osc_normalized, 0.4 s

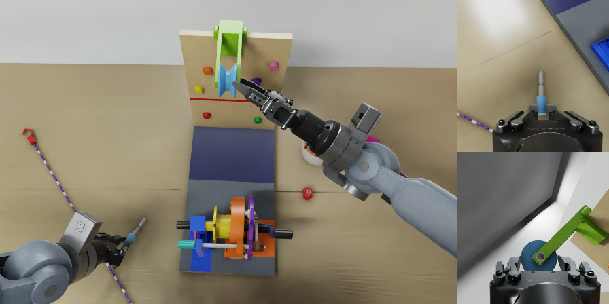R 557 -15 370, 40 85 35, 71 -5 -70, 59. L 359 236 33, 37 -21 -91, -50 -87 -1, 14. Camera 152 1 913, 45 0 -90, 0 -100 0

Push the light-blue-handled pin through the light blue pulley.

[0.000, 0.000, 0.000, 0.000, 0.000, 0.000, 0.65, 0.000, 0.005, 0.157, -0.001, 0.000, 0.000, 1.00]
